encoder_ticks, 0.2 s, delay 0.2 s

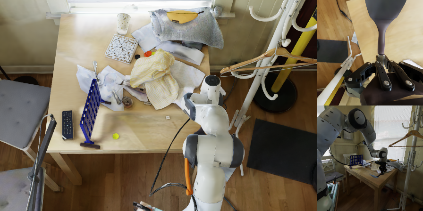R joints 14 34 0 -106 -3 139 7, 616 161 57, -2 -2 -100, -19 98 -2, 17. Camera -254 72 1835, 42 17 -89, 38 -93 0
2210,2438,2053,843,2018,3633,2125,17

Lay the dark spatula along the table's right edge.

2192,2481,2066,868,2020,3665,2077,0
